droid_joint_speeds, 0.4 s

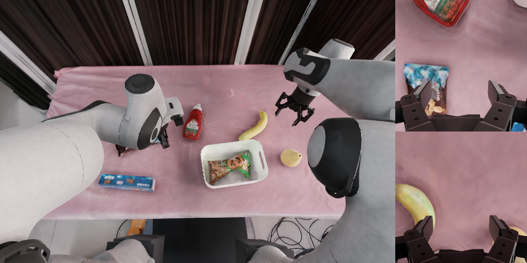R joints -4 32 -10 -104 15 113 -32, 550 -343 87, -31 22 -93, -57 -82 0, 68. L joints -6 -3 -7 -148 0 145 9, 433 150 142, 0 0 -100, -92 -40 0, 67. Camera 140 -3 874, 39 3 -92, 4 -100 -1

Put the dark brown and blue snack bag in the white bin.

[0.00, 0.00, 0.00, 0.00, 0.00, 0.00, 0.00, 0.20, 0.27, 0.30, 0.27, 0.11, 0.04, 0.19, 0.50, 0.00]
